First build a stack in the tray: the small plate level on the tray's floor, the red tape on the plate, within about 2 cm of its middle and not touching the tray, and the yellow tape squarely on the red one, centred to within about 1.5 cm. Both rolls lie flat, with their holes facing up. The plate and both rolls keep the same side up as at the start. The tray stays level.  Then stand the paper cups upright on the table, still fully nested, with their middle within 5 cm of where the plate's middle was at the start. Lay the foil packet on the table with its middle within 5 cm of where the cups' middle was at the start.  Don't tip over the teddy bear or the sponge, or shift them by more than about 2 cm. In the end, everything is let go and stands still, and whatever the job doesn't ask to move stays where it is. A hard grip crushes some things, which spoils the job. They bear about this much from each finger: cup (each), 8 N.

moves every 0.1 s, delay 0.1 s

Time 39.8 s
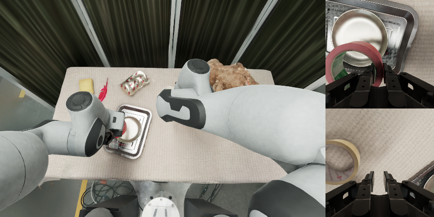C567 R514690328486599497422487439018e549553243 L444689300501600498495498400014e434542224

R521495498500498492500 L517508500502497500490
R519494497500498493500 L515508501502497500490
R520494498500498492500 L515507501502498500490
R520494498500499493500 L516507502502498500490
R519494498500499493500 L515507503502498500490
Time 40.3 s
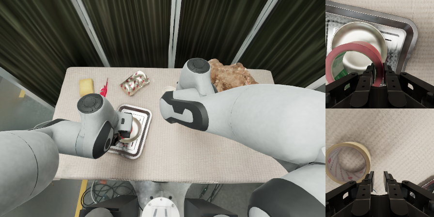C567 R519690329492600499425493434018e549553243 L450691299500600498496498400014e436543225

R518495497500500494500 L514507504503498500490
R517495497500499494500 L514507504503498500490
R517495497501500494500 L513507504502498500490
R515495497501500494500 L511506504
R513495497500501495500 L508506504
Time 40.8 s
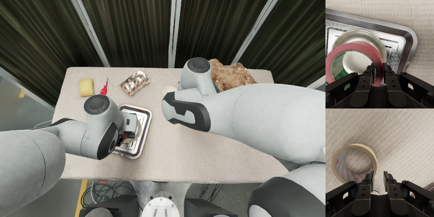C567 R522690330495600500427496431018e549553243 L454691299500600498496498400014e437543226

R511495496500501496500 L505505504
R510494496500502496500 L504505504
R510494496500502496500 L503505504
R510494495500502496500 L503505504
R509495495500502497500 L503505503
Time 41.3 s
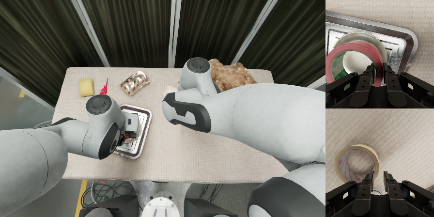C567 R523690331497600501428498431018e549553243 L455692299500600498497498400014e437543227

R506496494 L501504503
R504498493 L500502502
R502499494 L498500502
R501500496 L498499501
R500500498 L498499501
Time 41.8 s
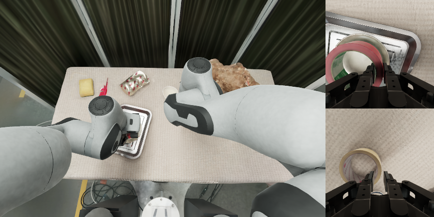C567 R525688330499600501426500432018e549552242 L456693300500600499497499400014e438544229

L498499500
L498499500
hold
hold
hold
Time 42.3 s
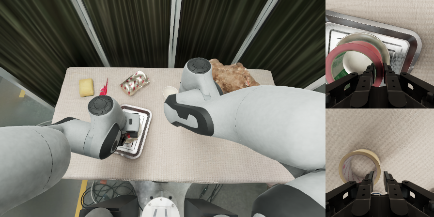C567 R525688329499600501426500432018e549552241 L456693300500600500498500400014e437544229

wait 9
R500510501500500500518 L499506499
R501517501500500500518 L498511499
R501523501500500500514 L498515499
R501524502500500500505 L498517498
R500523503 L499517498
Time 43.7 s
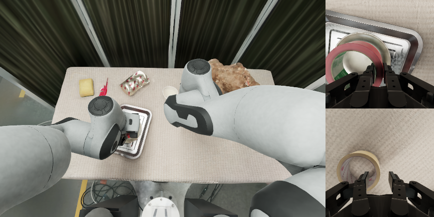C567 R525691328500600499426499432036e549553242 L455694300500600500497500400014e437544230

R500521505 L499515498
R499518506 L499513498
R499517506 L499512499
R499516506 L499511499
R499516507 L499511500
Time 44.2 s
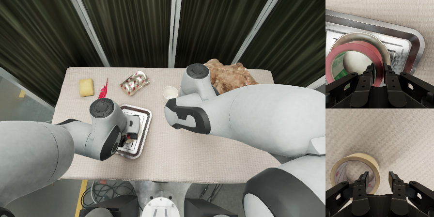C567 R526696328500600498427499432036e549555246 L455697300500600500496500400014e438545233

R499514507 L499510500
R499511507 L499508500
R499509507 L499507500
R498507507 L499506500
R498506507 L499506500
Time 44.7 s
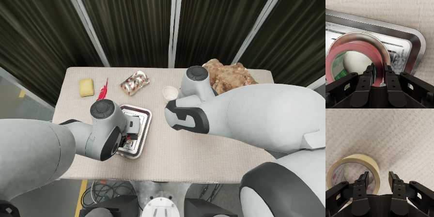C567 R526698328500600499427499432036e549556247 L455698300500600500496500400014e438545234

R499506506 L500505500
R499505504 L501503500
R500503502
hold
hold
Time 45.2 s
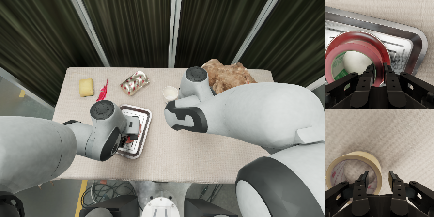C567 R525700329500600500426500432036e548557249 L455700299500600500498500400014e438546236

hold
hold
hold
hold
hold
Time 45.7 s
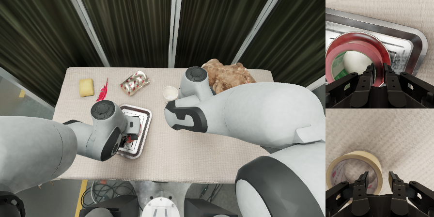C567 R525700330499600500426500432036e548557249 L455700300500600500497500400014e438546236

hold
hold
hold
hold
hold
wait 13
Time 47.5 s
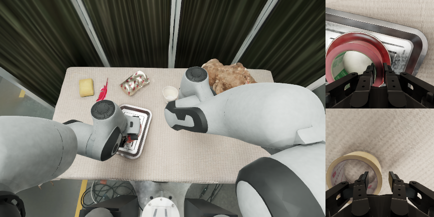C567 R525700329500600500426500432036e548557249 L455700300500600500497500400014e438546236

hold
R500500500500500500464 L500499500500500500540
R500500500500500500464 L500499500500500500540
R500500500500500500467 L500499500500500500540
R500499500500500500478 L499499499500500500540
R500499500500500500488 L499486498500500500540
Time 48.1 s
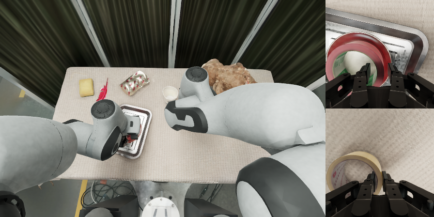C567 R525700329500600500426500432011e548557249 L455699300500600500497500400037e438546235

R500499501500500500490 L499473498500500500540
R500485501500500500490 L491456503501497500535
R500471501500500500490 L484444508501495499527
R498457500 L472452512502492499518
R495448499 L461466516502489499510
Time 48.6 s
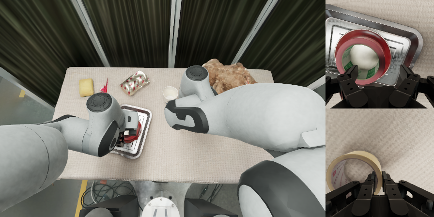C567 R526697329500600500426500432011e549555247 L453690302499600499502499400079e437543228

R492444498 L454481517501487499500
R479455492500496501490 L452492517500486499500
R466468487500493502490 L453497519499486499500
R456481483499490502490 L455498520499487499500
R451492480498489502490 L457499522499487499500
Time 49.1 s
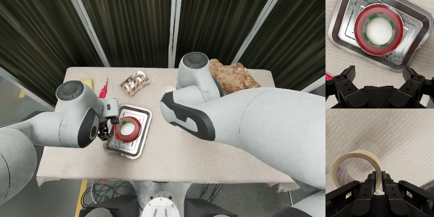C567 R521680328501600502429502429007e549549236 L437682308500600501520501402085e433542221

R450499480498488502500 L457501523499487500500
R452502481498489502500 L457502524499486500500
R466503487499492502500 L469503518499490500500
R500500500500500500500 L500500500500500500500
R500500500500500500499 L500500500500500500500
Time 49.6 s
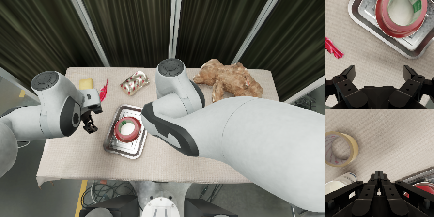C567 R504679321500600501439501420001e546548233 L422680314500600501535501406085e431542224

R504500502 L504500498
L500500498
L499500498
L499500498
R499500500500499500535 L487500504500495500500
